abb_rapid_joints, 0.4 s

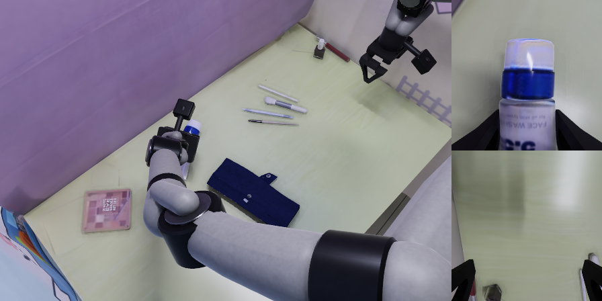R joints -64 83 -76 -91 -96 -59 6, 288 -457 153, 0 -1 -100, 0 100 -1, 88. L joints -59 10 -85 -47 53 12 -26, 541 -8 35, 24 -54 -80, -91 -42 1, 44. Camera 103 303 889, 35 -37 -86, -72 -69 0
T_ROB_R: MoveAbsJ [-63.5,83.5,-76.4,-90.8,-96.4,-58.8,6.2], vmax, fine, tool0;
T_ROB_R: g_MoveTo 88.2;
T_ROB_L: MoveAbsJ [-58.8,9.5,-84.8,-47.4,53.3,12.2,-26.4], vmax, fine, tool0;
T_ROB_L: g_MoveTo 44.5;

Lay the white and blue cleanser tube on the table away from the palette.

T_ROB_R: g_MoveTo 89.9;
T_ROB_L: MoveAbsJ [-57.2,7.4,-83.8,-44.3,51.7,11.1,-26.8], vmax, fine, tool0;
T_ROB_L: g_MoveTo 38.2;
